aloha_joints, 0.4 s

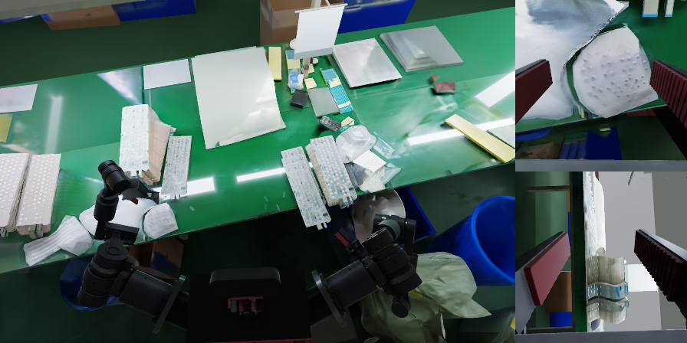R joints -78 64 -49 -84 -90 127 46, 227 -408 31, 80 60 0, 0 0 100, 62. L joints 49 71 -96 -114 -48 142 -48, 381 458 119, 3 -2 -100, -3 -100 2, 86. Camera -92 -31 1312, 45 -1 -89, -4 -100 -1
[0.863, 1.244, -1.668, -1.986, -0.844, 2.476, -0.845, 1.00, -1.356, 1.121, -0.852, -1.467, -1.568, 2.221, 0.807, 0.73]

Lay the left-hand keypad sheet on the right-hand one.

done
